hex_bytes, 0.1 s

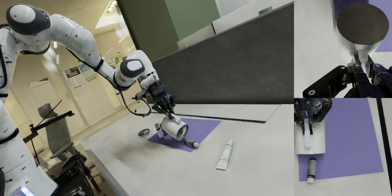R 14 264 714, 15 95 -28, 84 3 55, 15. Camera 407, -8 19 98, 92 39 0

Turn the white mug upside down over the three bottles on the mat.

7EF8037FB7FF8727FBFFC
